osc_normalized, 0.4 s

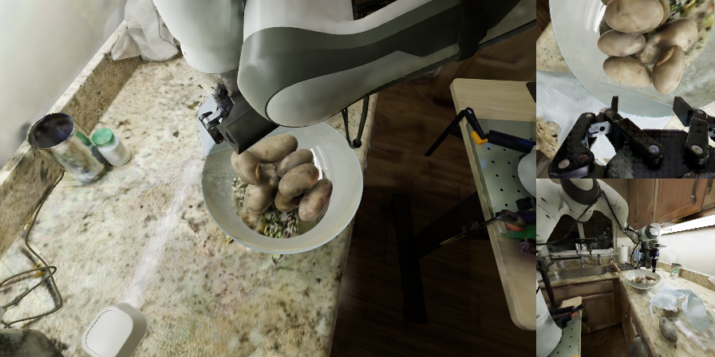R 670 28 144, -10 -20 -98, 78 60 -20, 76. Camera 615 361 585, 4 -46 -89, -100 -7 -1

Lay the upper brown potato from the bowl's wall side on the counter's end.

[0.033, 0.106, -0.003, -0.005, 0.004, -0.017, -0.73]
